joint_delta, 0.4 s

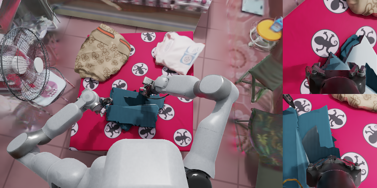R joints -144 -68 67 85 89 -16 -12, 496 -31 64, 11 37 -92, 94 -33 -2, 0. L joints 27 -36 25 -109 -146 1 -75, 402 206 80, 14 -11 -98, 67 -72 18, 86. Camera 79 -30 1277, 33 1 -94, 1 -100 0

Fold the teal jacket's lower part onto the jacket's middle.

R498498498499501497499500 L449529502462449486462501
